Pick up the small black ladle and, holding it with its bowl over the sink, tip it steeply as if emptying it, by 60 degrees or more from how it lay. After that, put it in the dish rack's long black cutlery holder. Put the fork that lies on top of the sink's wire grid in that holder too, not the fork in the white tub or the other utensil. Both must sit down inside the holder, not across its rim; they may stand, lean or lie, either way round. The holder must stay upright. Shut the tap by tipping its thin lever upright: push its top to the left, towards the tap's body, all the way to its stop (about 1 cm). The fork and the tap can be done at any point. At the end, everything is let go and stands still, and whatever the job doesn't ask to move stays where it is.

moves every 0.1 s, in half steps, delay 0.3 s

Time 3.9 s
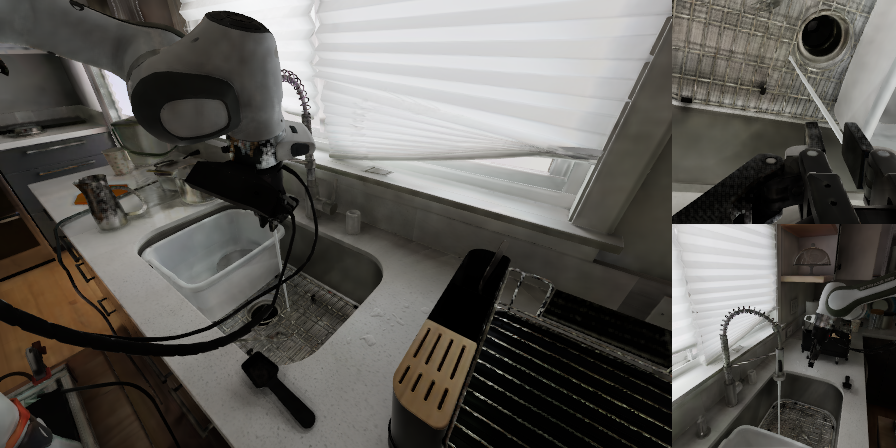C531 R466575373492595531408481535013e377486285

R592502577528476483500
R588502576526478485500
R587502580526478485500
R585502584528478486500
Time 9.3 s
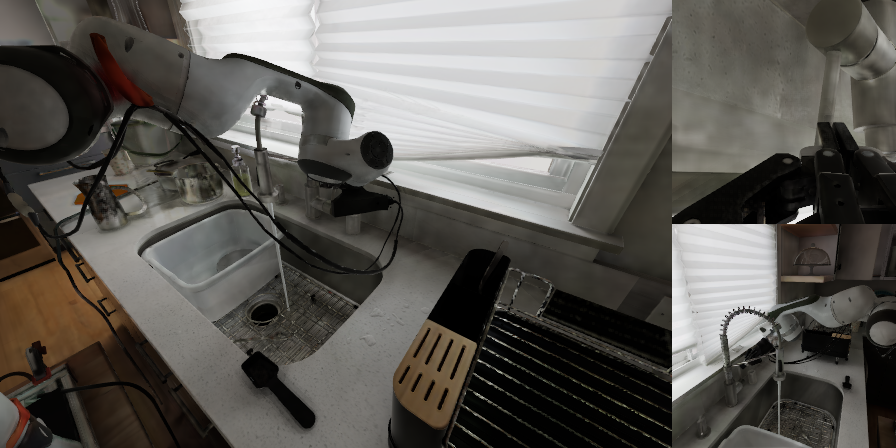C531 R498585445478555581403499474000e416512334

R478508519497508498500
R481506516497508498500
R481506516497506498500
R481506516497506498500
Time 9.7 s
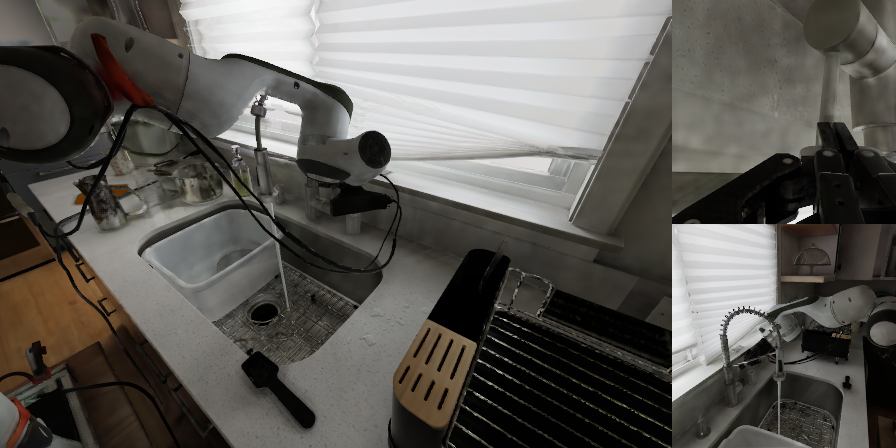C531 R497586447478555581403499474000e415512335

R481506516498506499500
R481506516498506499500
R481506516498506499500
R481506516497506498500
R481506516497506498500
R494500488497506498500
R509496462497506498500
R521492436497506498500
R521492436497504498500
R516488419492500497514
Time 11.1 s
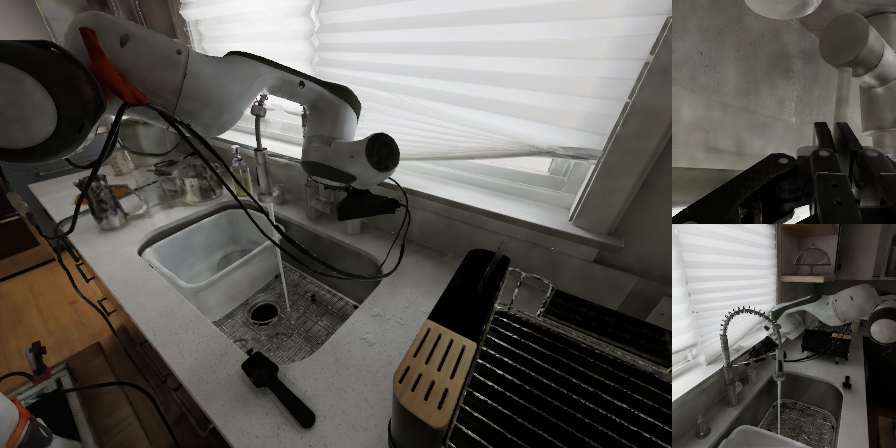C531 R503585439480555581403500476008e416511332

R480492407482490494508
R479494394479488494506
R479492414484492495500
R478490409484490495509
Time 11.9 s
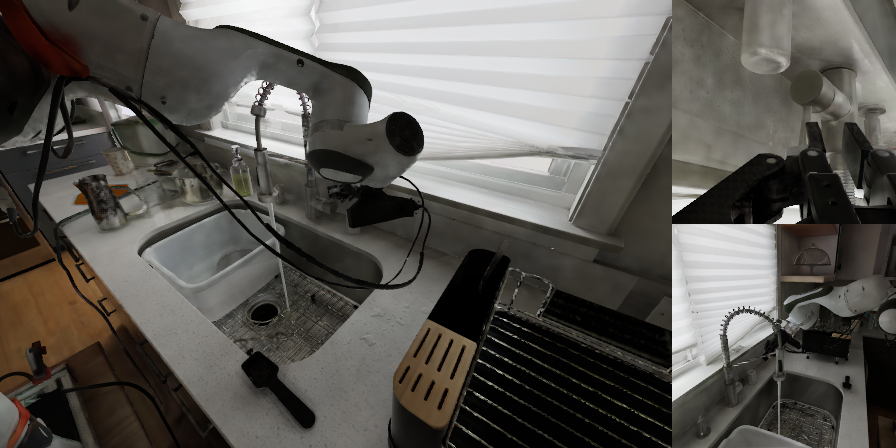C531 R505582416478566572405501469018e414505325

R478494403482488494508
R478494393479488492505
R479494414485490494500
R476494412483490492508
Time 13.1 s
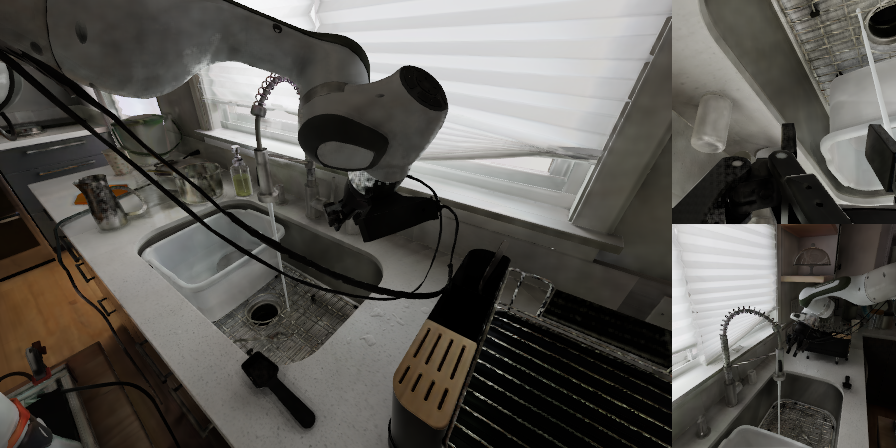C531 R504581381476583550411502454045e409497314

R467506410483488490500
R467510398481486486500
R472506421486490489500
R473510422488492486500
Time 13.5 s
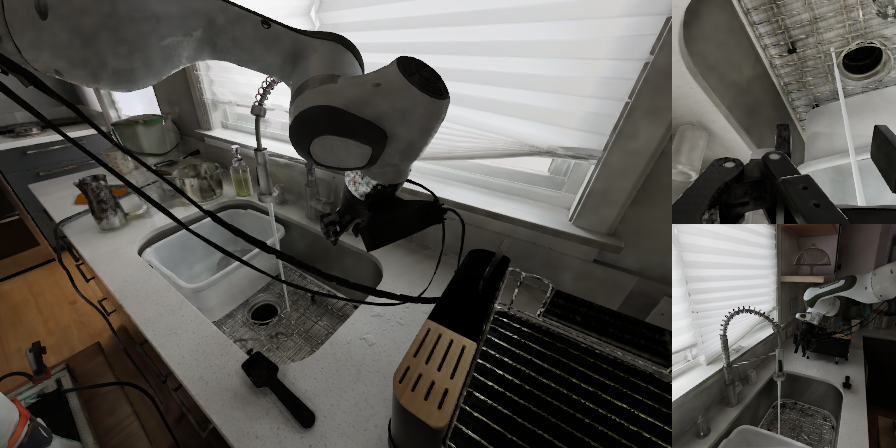C531 R503582369477588542414502449047e406495311

R475516416485490484500
R472522404482488481500
R475516426486490485500
R472516427488490483500
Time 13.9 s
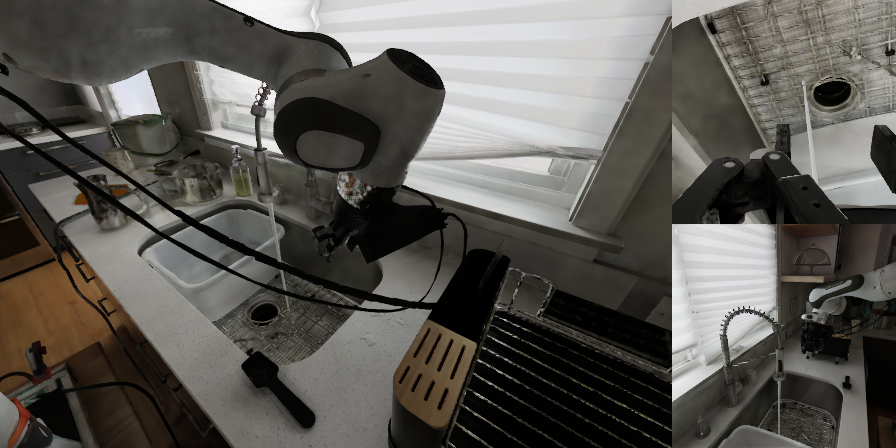C531 R500584358478592533417500444047e402492307

R472520421487488480500
R468526409486486479500
R471520428490490483500
R470520427490488483500
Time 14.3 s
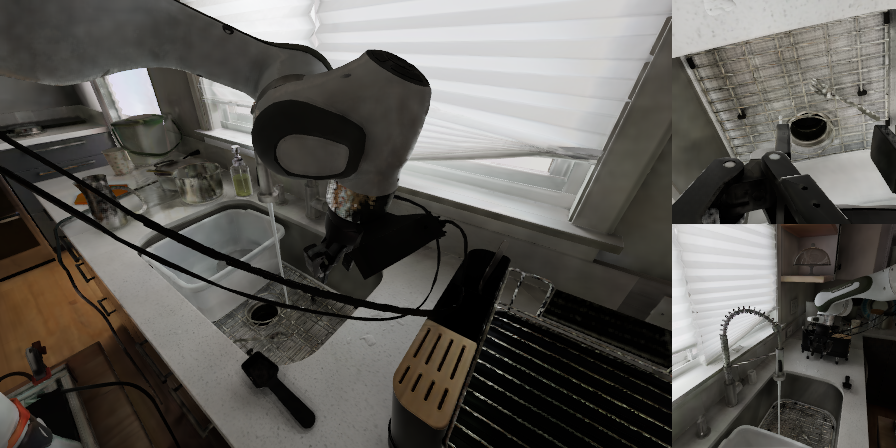C531 R498586346481595524420500439047e398490303

R469524424487486480500
R468530413484484478500
R470524433489488482500
R468524433489488482500
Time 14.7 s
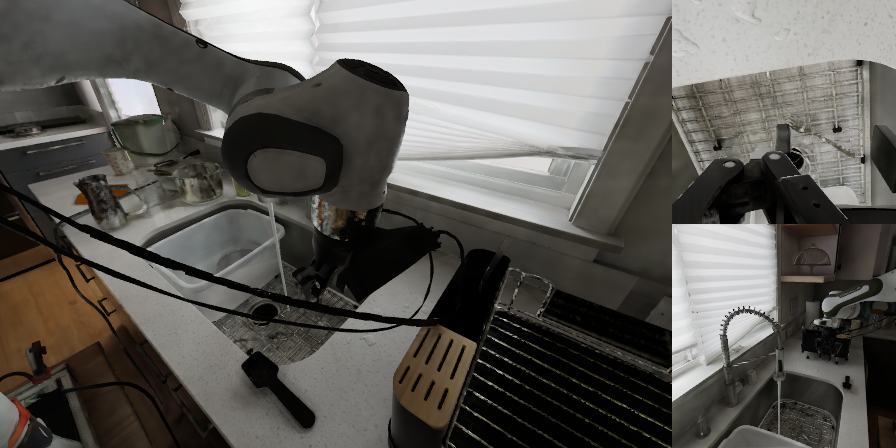C531 R495590335486598516424500435047e394488298

R467524428488486479500
R467526420488484479500
R470522437492486481500
R471518448493488482500
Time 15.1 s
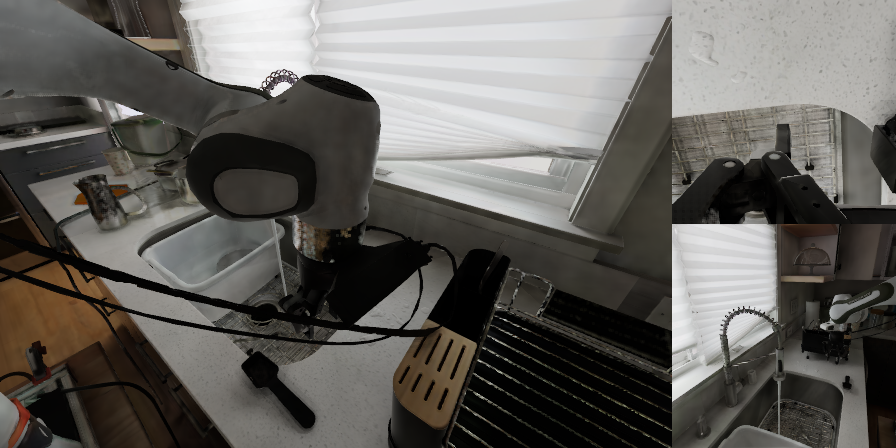C531 R493594324492599507428499431047e389487293

R475516456495488484500
R477516460494488485500
R480514467495490486500
R482512474495490486500
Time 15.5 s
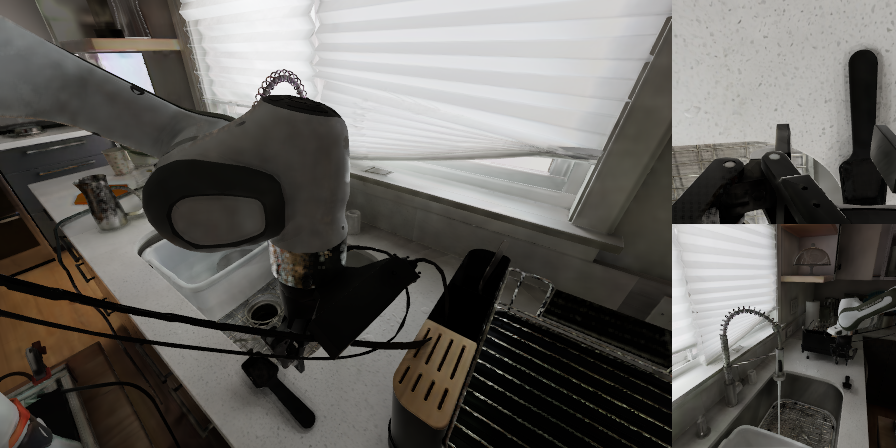C531 R490597313497600500432498427048e384486288

R486510479498492486500
R486510485500492487500
R486508485498494489500
R488508486498492489500
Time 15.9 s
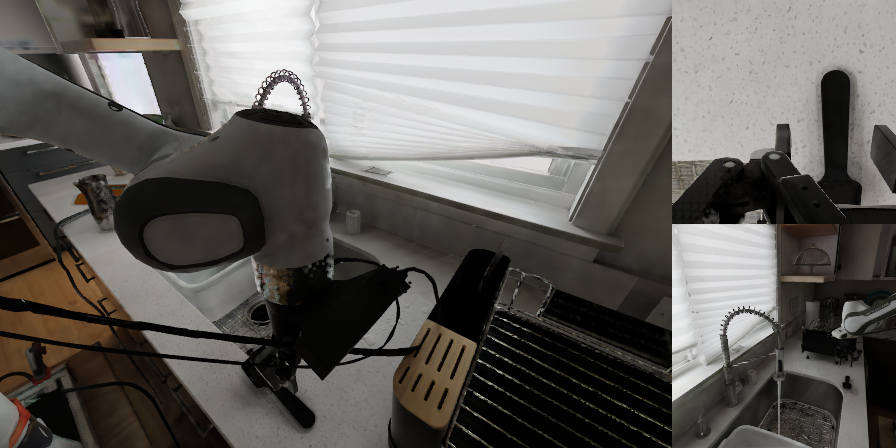C531 R488599308500600496434497425048e381486285

R488508486498492489500
R490506493500494490500
R491504498502494491500
R493502502502496491500
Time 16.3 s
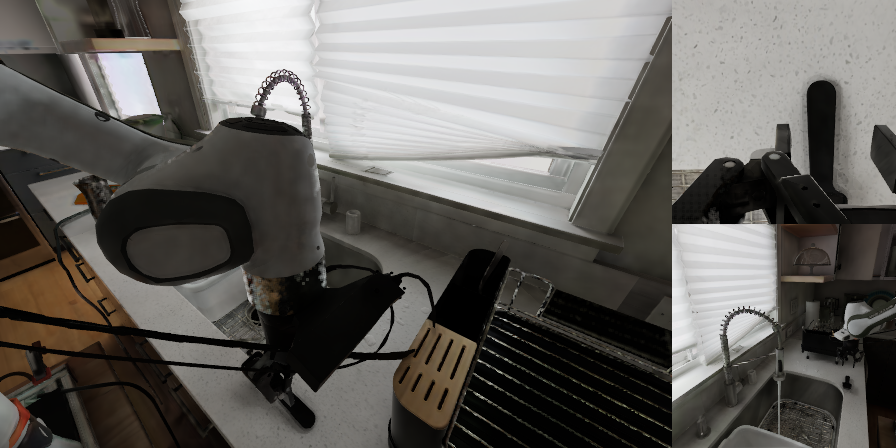C531 R487600304502600494435497424048e379486284

R495502504502496491500
R495502504502496491500
R495502504502496491500
R492500504502496494500
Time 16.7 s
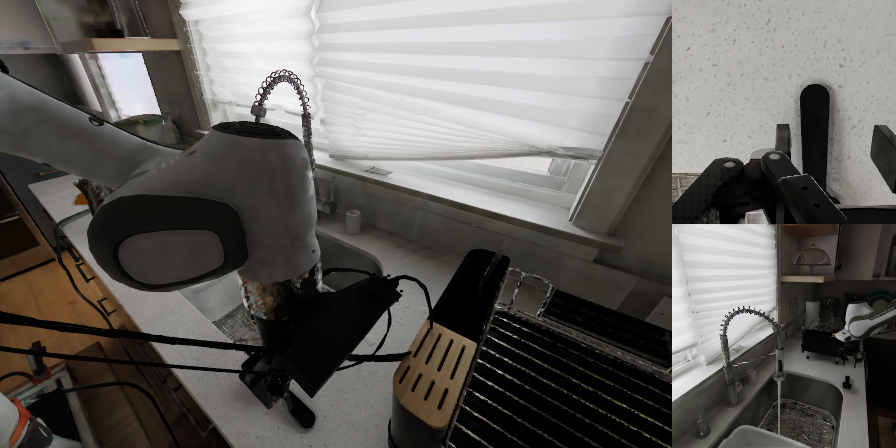C531 R486600303503600494436497423048e378486283

R493500502
R496498502
hold
hold
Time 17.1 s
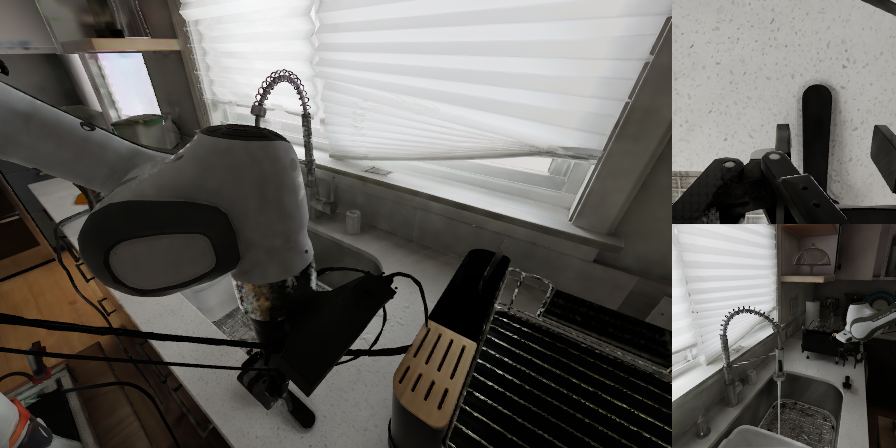C531 R486601304506600494438499422048e377486282

hold
R504502498
R504502498
R504502498
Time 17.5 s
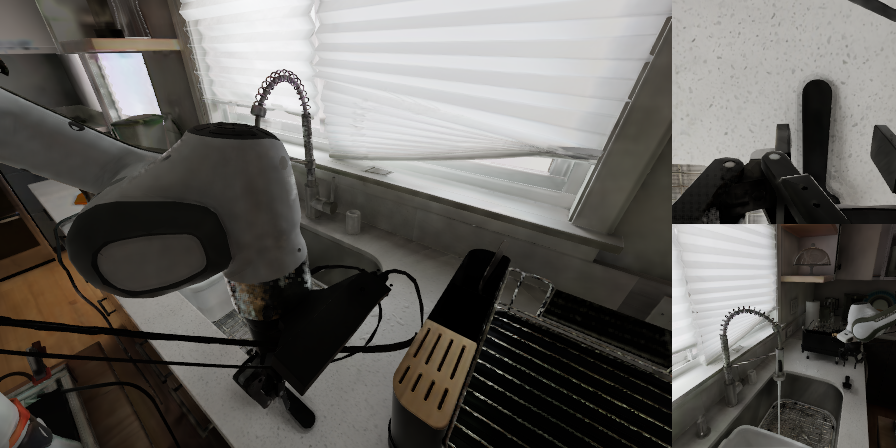C531 R485600304507600495438501422048e375486281

R504502498
R504502498
hold
hold
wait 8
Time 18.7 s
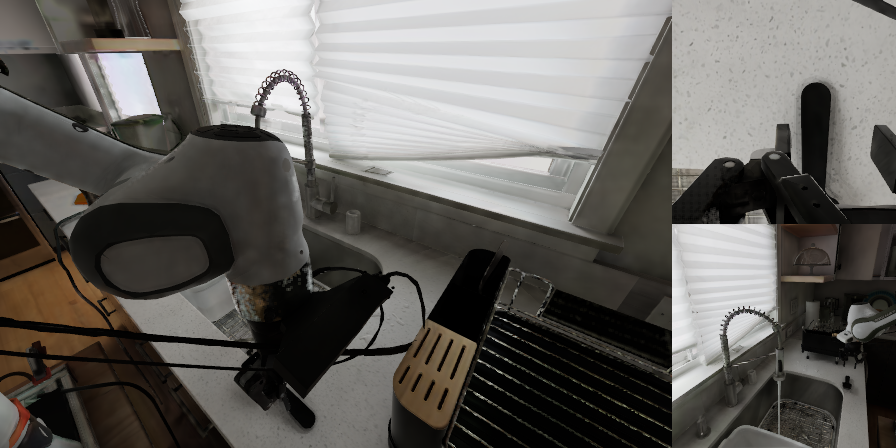C531 R486601304507600495438500422048e376486282

hold
R497530500
R497552500500502500500
R497564500
R494568501
R495562504
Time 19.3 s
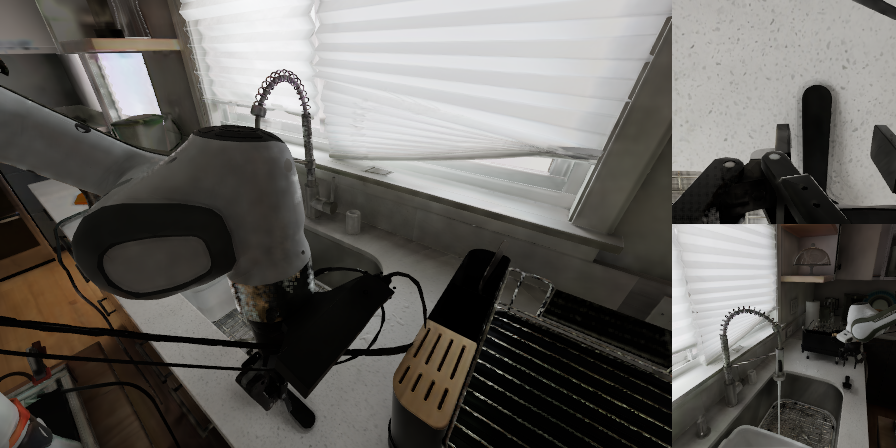C531 R486601303507600495437500422048e377486282

R496552505
R495538506
R494530508
R494526508
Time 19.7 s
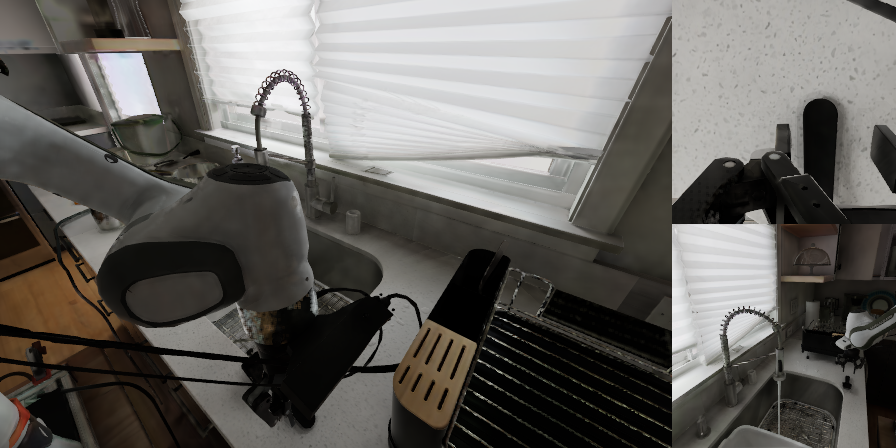C531 R487610303507600493437499422048e382486285

R494526508506502499500
R492526507506502499500
R492526507
R491526508
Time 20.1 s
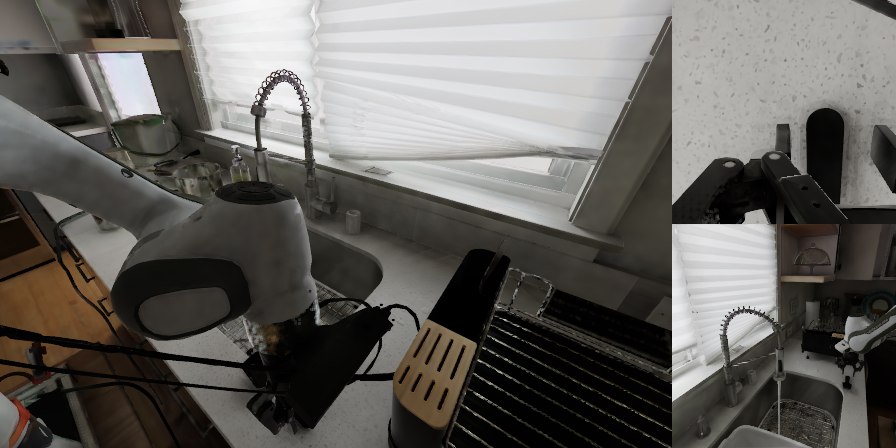C531 R487614302507599492437498422048e385486288

R491520508
R491514508506500502460
R491510508506500502460
R492506507506500502460
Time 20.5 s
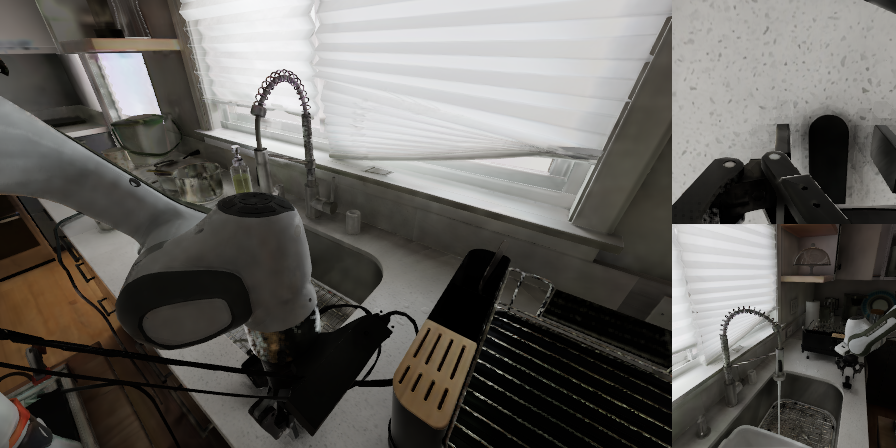C531 R487617302508599492437499423048e386486289

R492504507504498501466
R489506504504498501475
R490506503503498502477
R490506503503498502477
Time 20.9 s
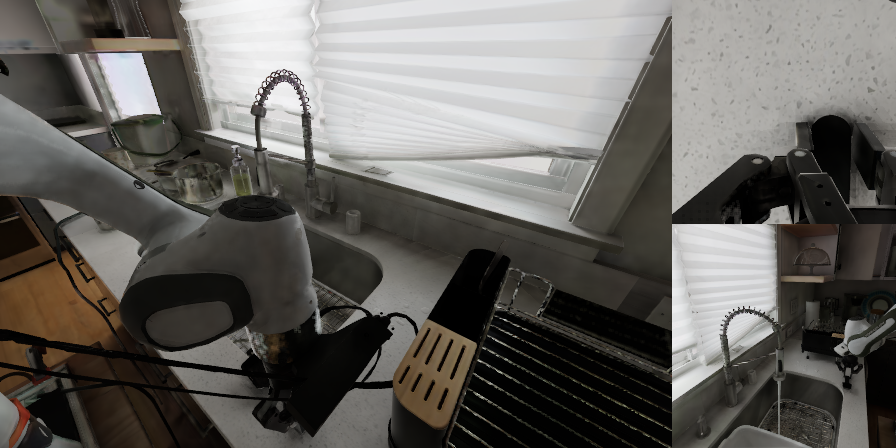C531 R487618303508599493436499423025e387486290

R490506503503498502477
R490506503
R490506503
R490506503
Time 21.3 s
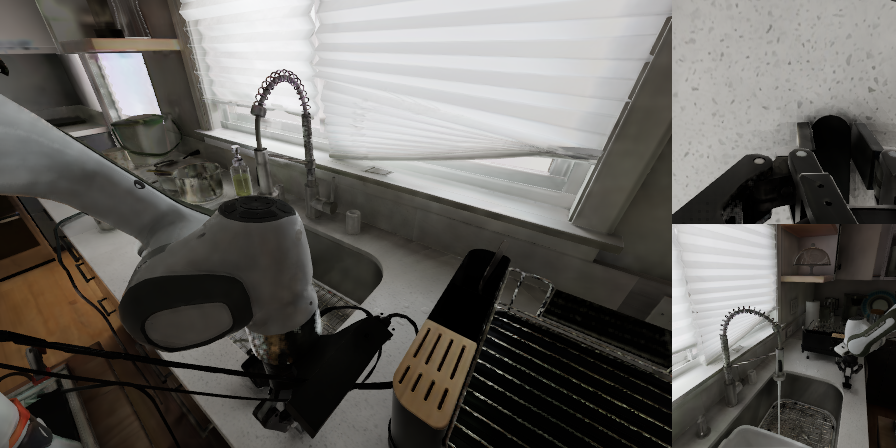C531 R487618303508599493436500423024e387486289

R490506503
R490506503
R490506503
R490506503
R490506503
R490506503
R490506503
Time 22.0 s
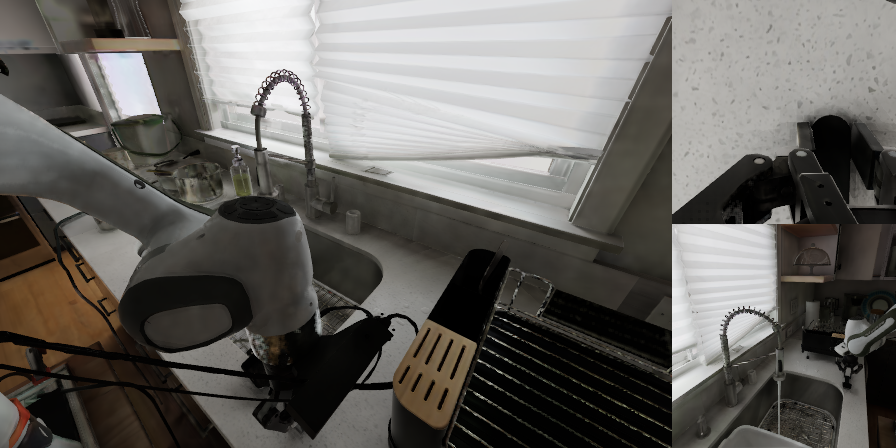C531 R487618303507600494436500423024e387486289

R490506503
R490506503
R485468516
R482428531
R482416557500498500490
R489412574498498496490
R492422581496498495490
R493434582494500495490
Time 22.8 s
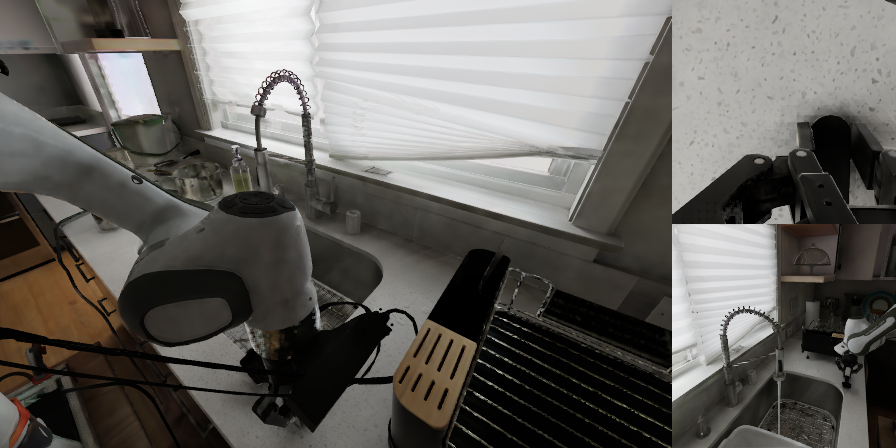C531 R487616305507600495437500422024e386486289

R496442582491500496490
R500446580489502494490
R500442573484502488490
R498438566479502482490
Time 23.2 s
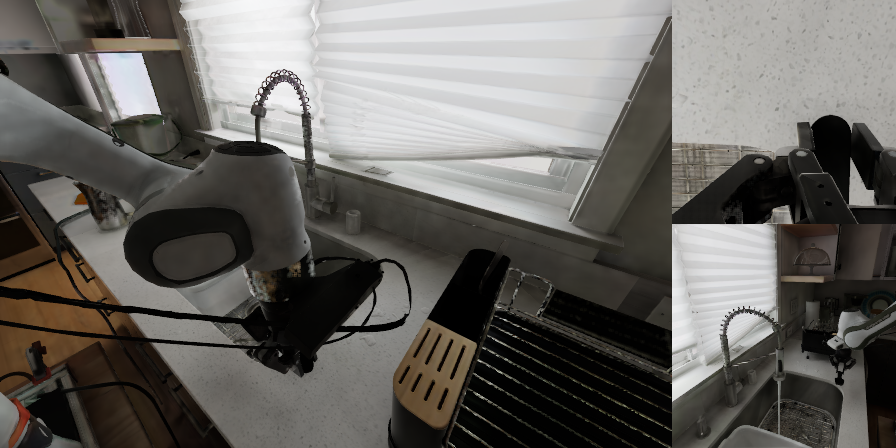C531 R486606319510599496439503421024e381486287

R495436554474502475490
R490434543472504471490
R488430529469504464490
R488428519467506460490
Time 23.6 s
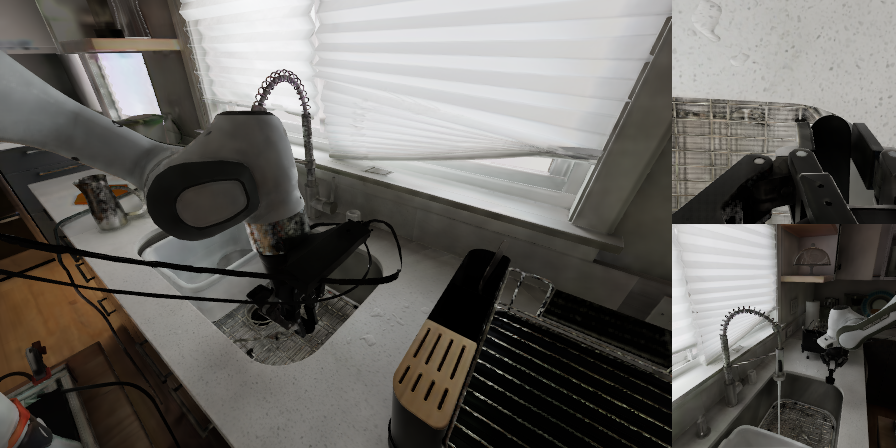C531 R486601332516598491440502420024e380486289

R487428510467506458490
R485430504466506455490
R485430496468506453490
R485432494466506452490
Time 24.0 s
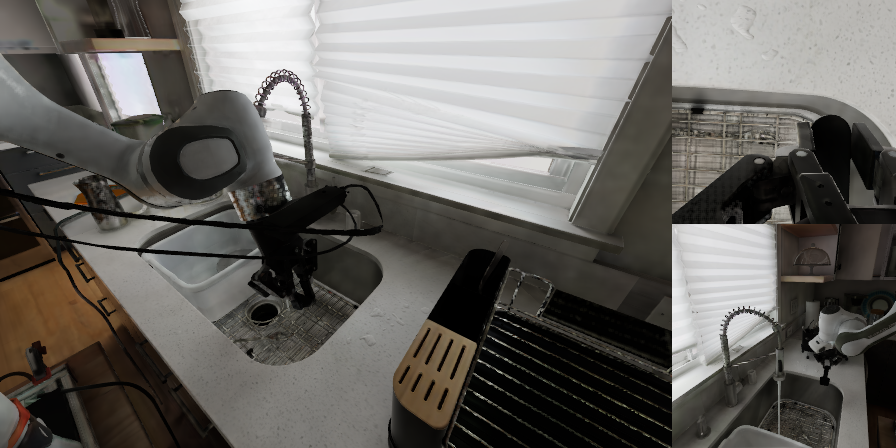C531 R485594339531592477441500419024e377485290

R486430489466506449490
R487428490466506449490
R488426493467506448490
R489424494467504448490
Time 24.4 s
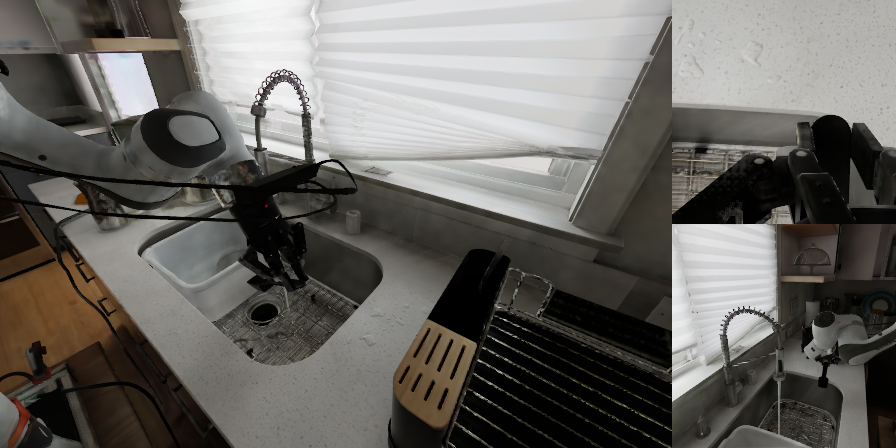C531 R482587343548579463441498419024e373485291

R491424498468504446490
R492426501468504446490
R492428507466504445490
R493430510466502445490
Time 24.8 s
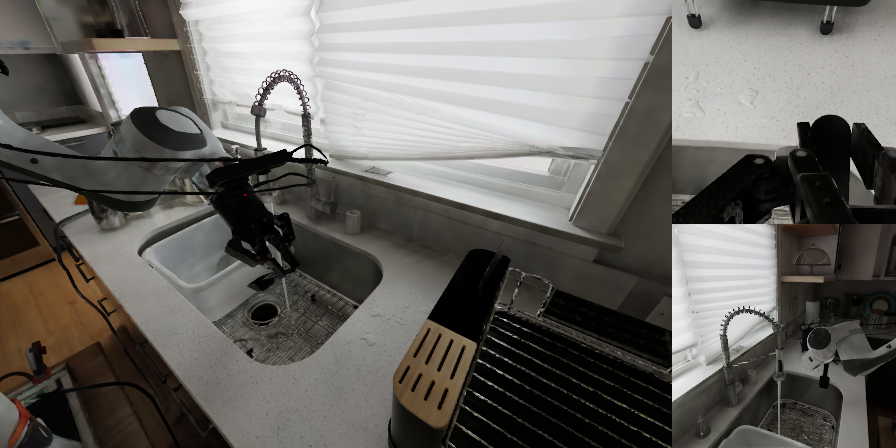C531 R479580343563560451441497419024e371485293

R494432515466502445490
R494430518469500444490
R499444514480500457490
R505456514490500470490
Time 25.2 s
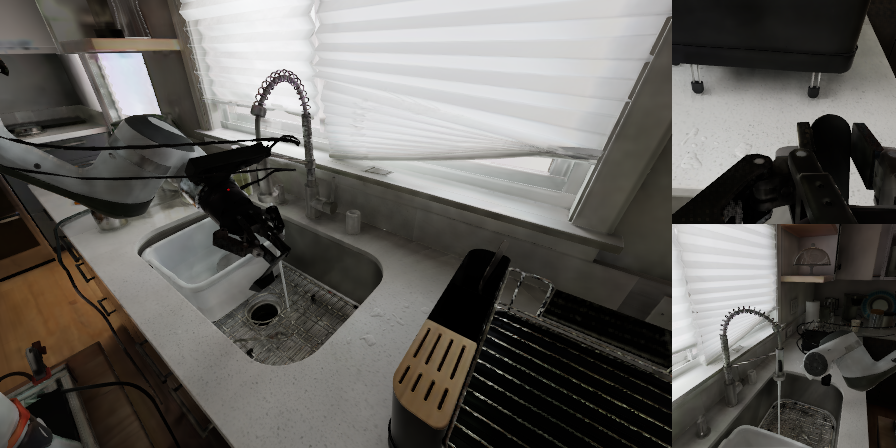C531 R476572344574535443440496420024e371485297

R508464509497502478490
R510462507499502482490
R510464507500502483490
R508464509501500486490
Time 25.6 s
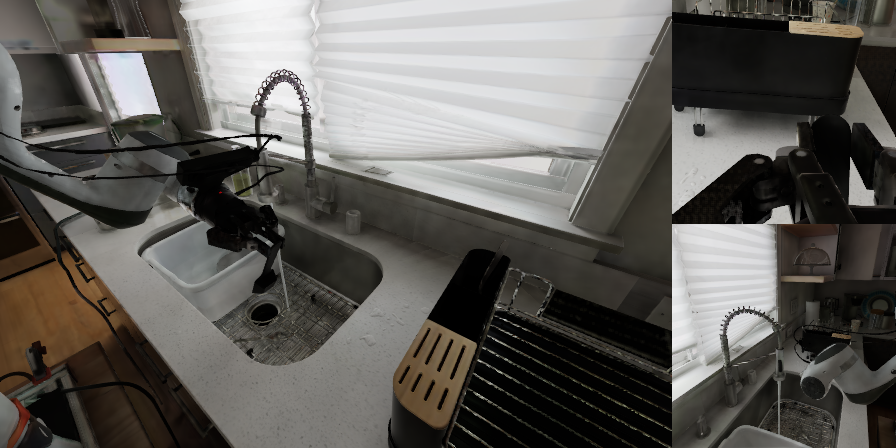C531 R474569345578518440440496420024e374486302

R507474508501500488490
R505484504500500493490
R503492500
hold
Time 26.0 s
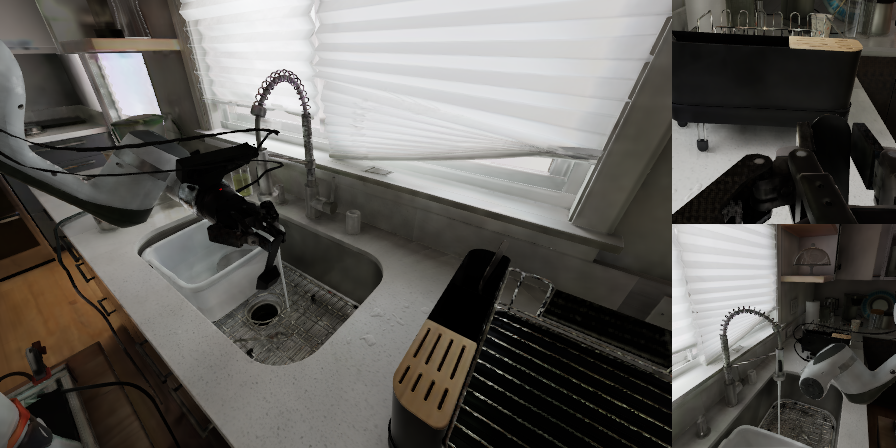C531 R475566346579514440440499420024e375486303

hold
hold
hold
hold
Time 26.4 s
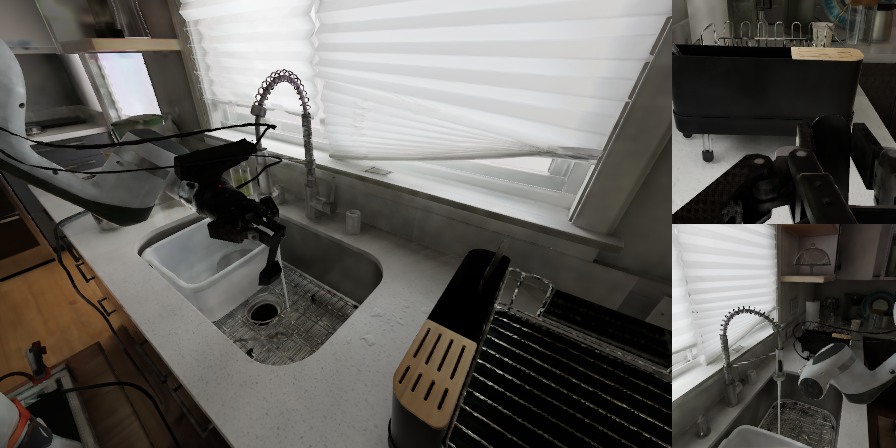C531 R475564346579512440440500420024e375486303

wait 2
R523488490
R548474476498500499490
R566464465
R577458458
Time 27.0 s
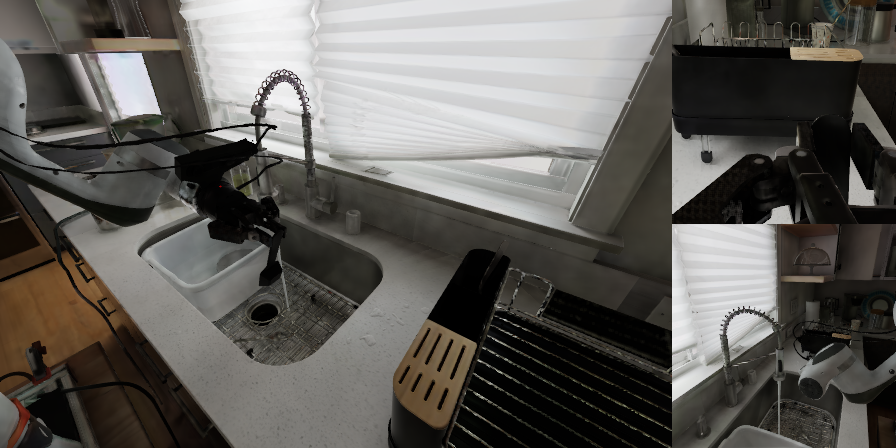C531 R476564346579512440439500420024e375486303

R580456457
R577454458499496504490
R576452459
R573454460499496504490
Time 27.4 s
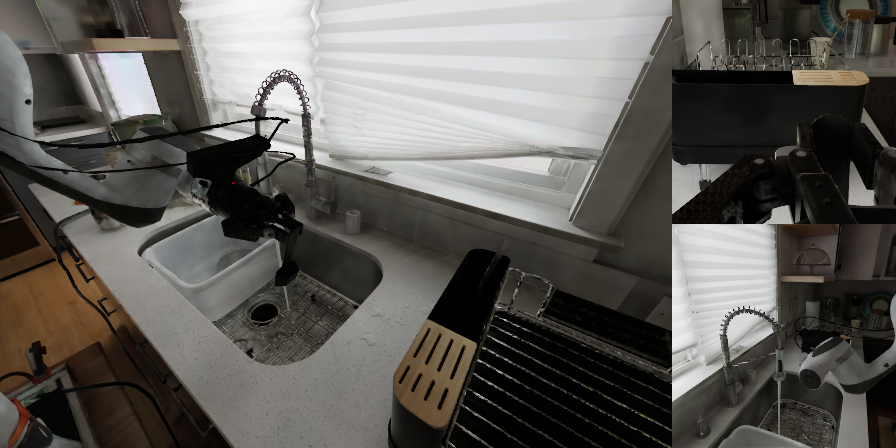C531 R485559341578509438438501421024e376486302

R573454462499496504490
R573454462499496504490
R576454462499494504490
R576456462501494506490
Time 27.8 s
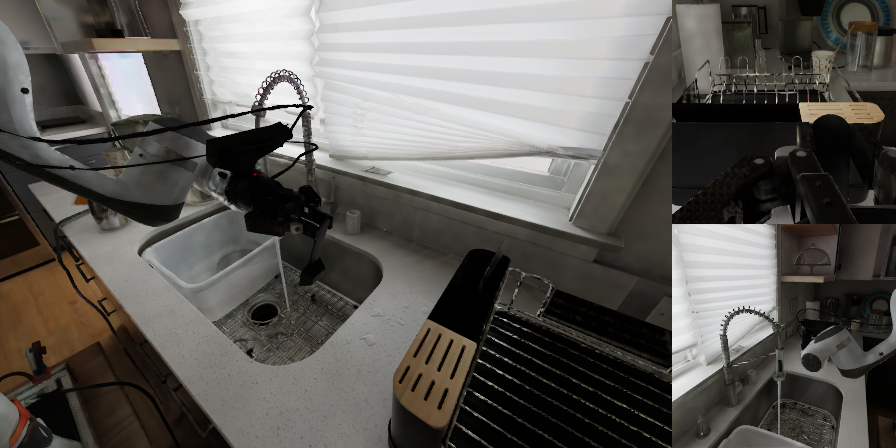C531 R497552334578507438438502422024e376486300

R576456462501494506490
R576456462499496504490
R575458464499496504490
R579462464498496506490
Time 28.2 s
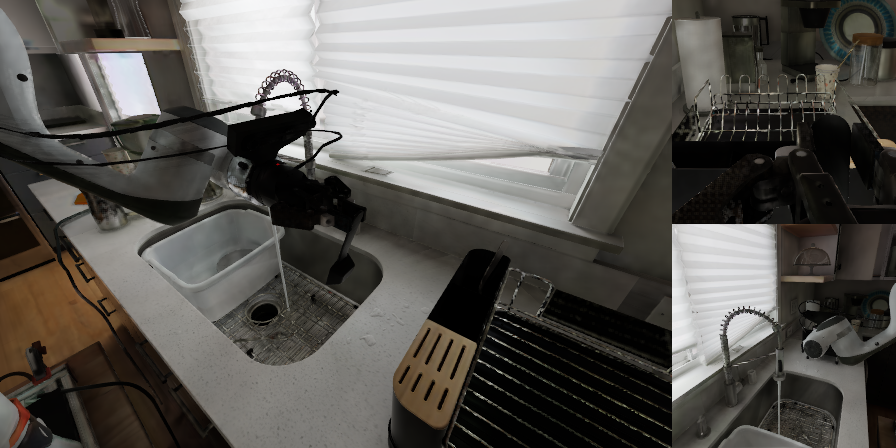C531 R508545328578506438438502422024e378486299

R584468465498494506490
R585472466498494506490
R588478463499496504490
R589484462499496504490
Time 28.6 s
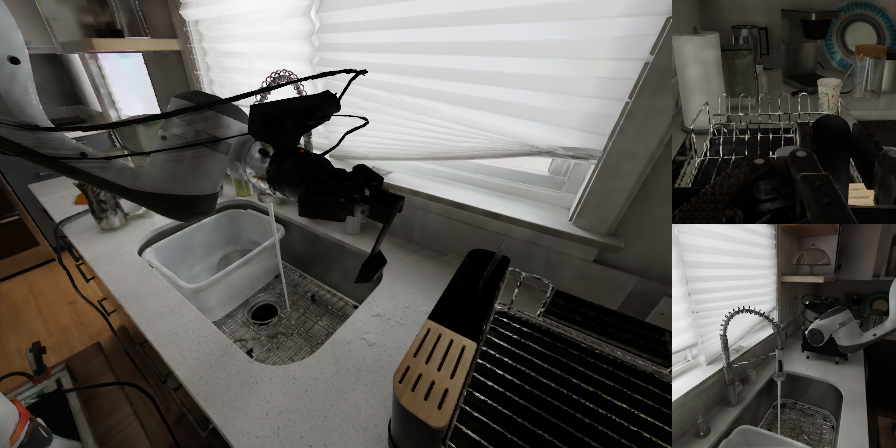C531 R519538321578505438438502422024e379486298

R589488462500496507490
R590500460500494507490
R591508458500494507490
R574512468499494504490
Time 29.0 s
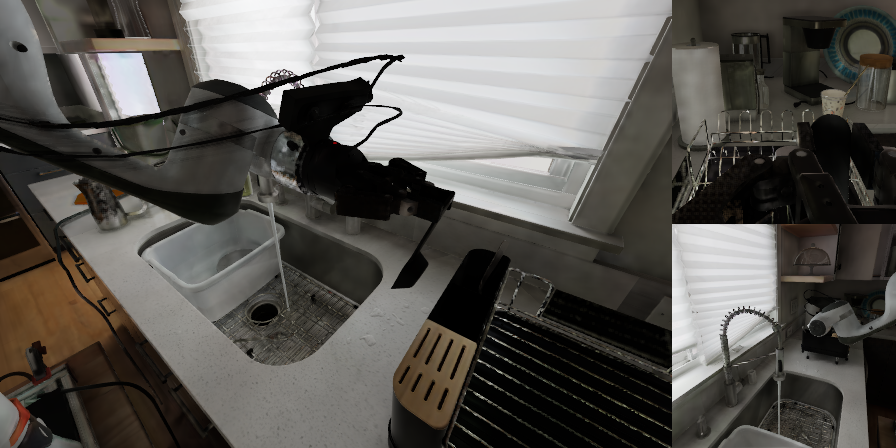C531 R530534313578504438438502422024e384486298

R553542482499496504490
R534568498500494503490
R521566508503494502490
R514576511503494502490
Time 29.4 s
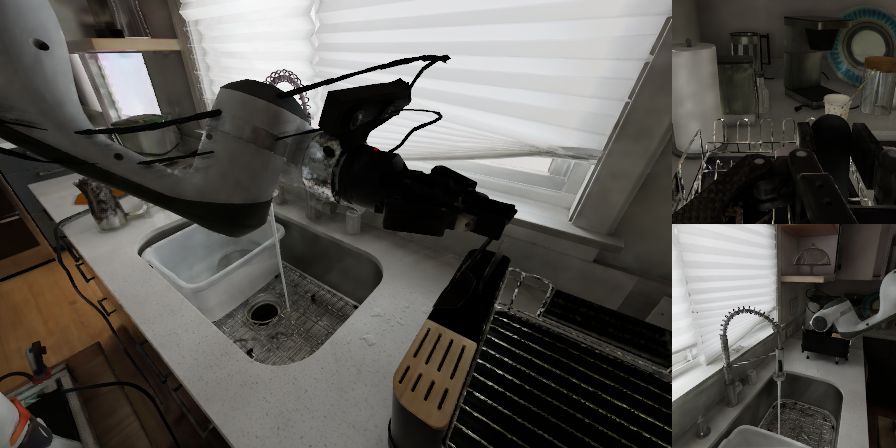C531 R541534306578505438438501422024e390487300

R508582506503496502490
R502572504
R499570502
R497562500
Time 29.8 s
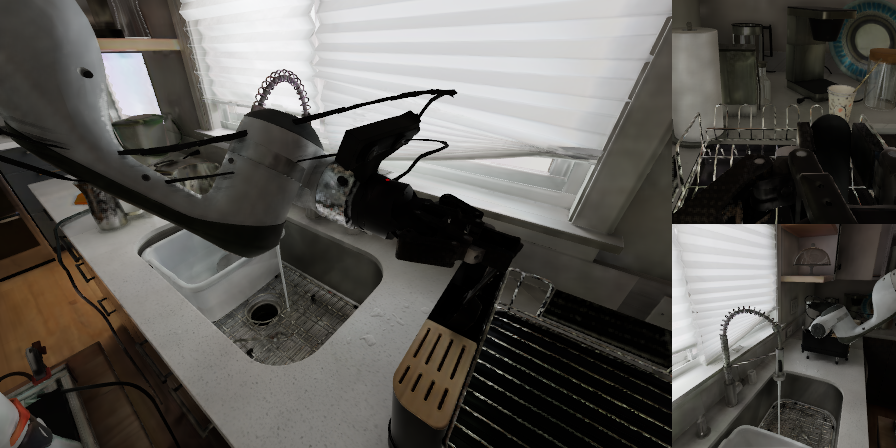C531 R545544306578505438438499421024e396489302

R496554499
R494544498
R494534498
R493528500
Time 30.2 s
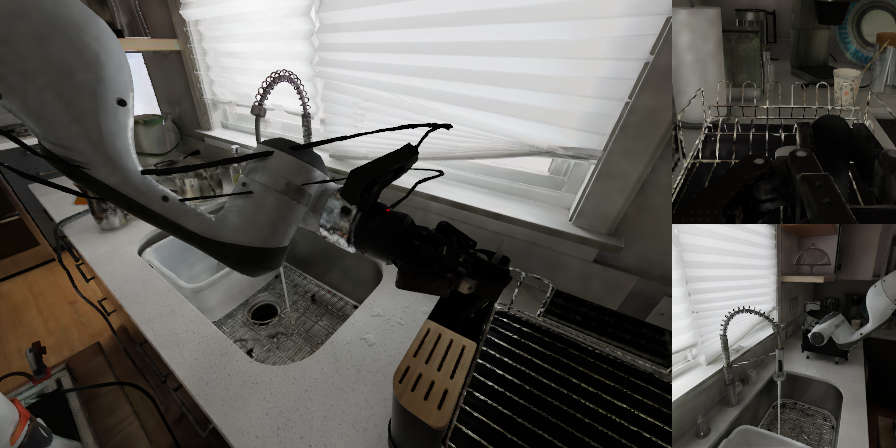C531 R546555306579506439439499421024e400491304

R491522498
R491520498
R491520498
R492524497
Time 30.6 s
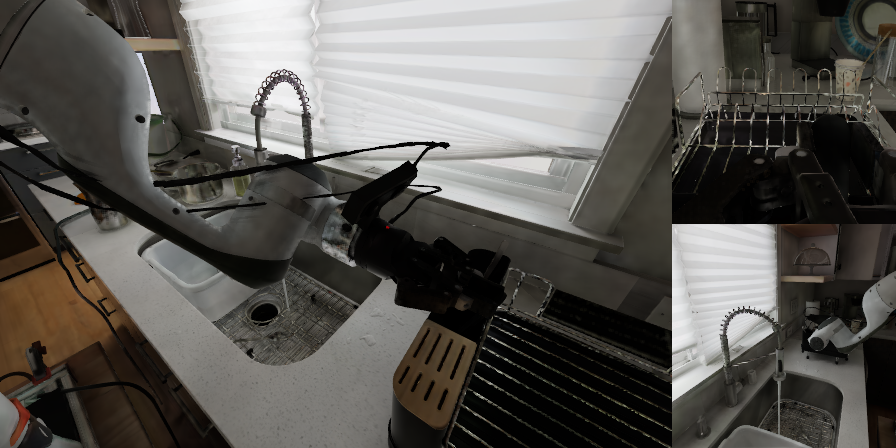C531 R546561306579507439439499421024e403492306

R492524497
R494520495501500498519
R494516495501500498519
R494512495501500498519
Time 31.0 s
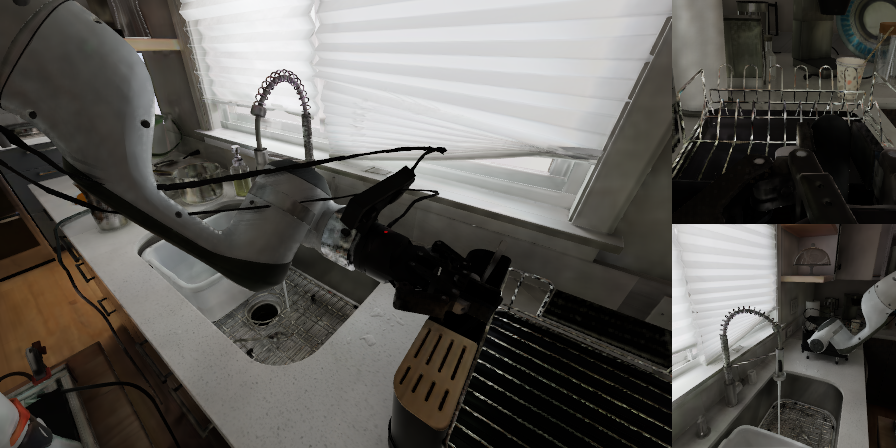C531 R546563307579506439439500421024e404493306

R494506495500500500510
R492502497
R492500497
R493500500
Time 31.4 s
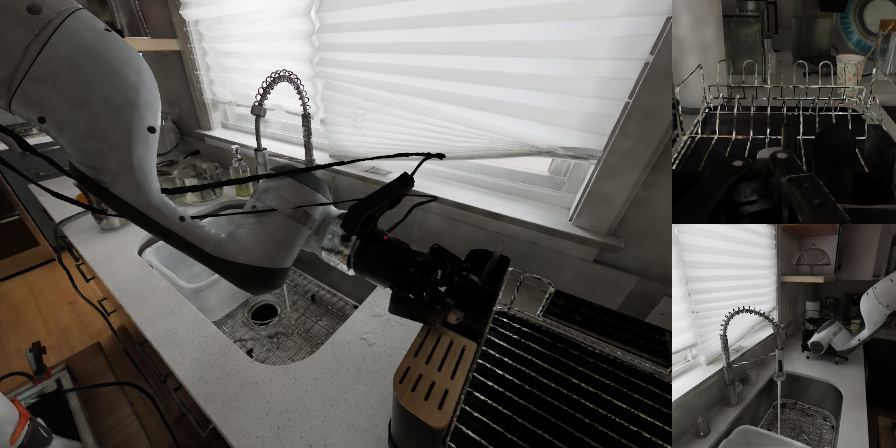C531 R546565307579506439439500421042e405493307

R493500500
R493498502
R494498501
R494496501
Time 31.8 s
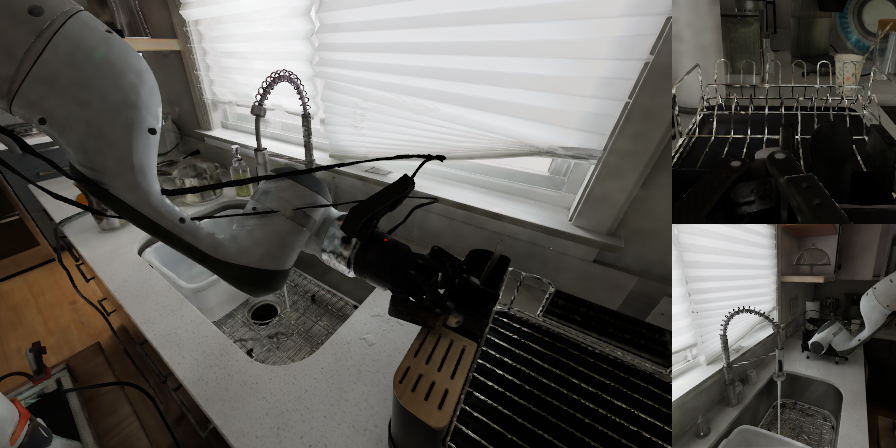C531 R545565306579506439439500421043e405493307

R496494499
R496494499
R498496499
hold
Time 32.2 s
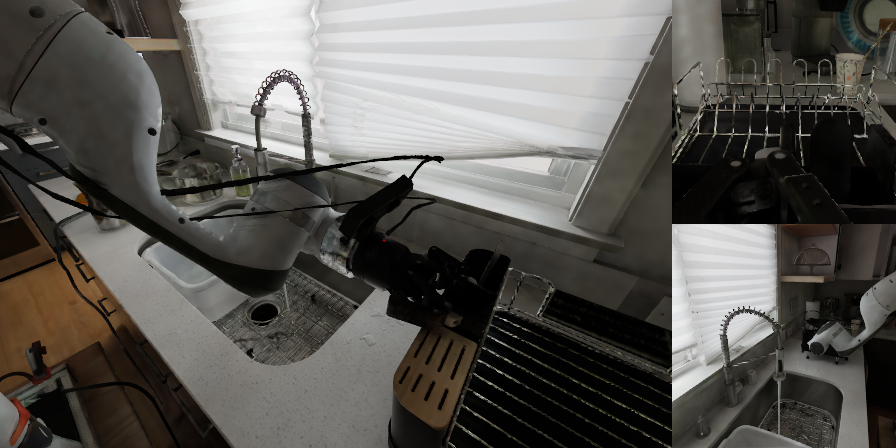C531 R545566306579506439439500421043e405493307

hold
hold
hold
R478494519505496506500
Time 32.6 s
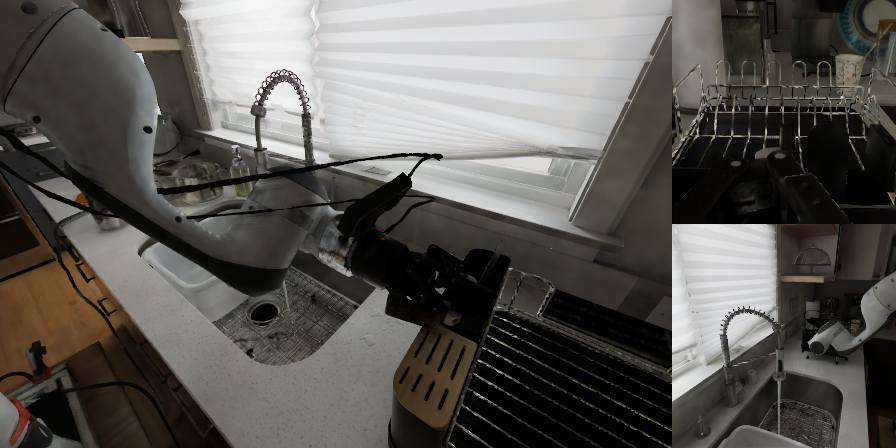C531 R545565306579506439439500421043e403492306

R455488536509492512500
R433482552513488520500
R438486543513492520500
R432496544515490524500
R428510546514488528500
R426522549514488531500
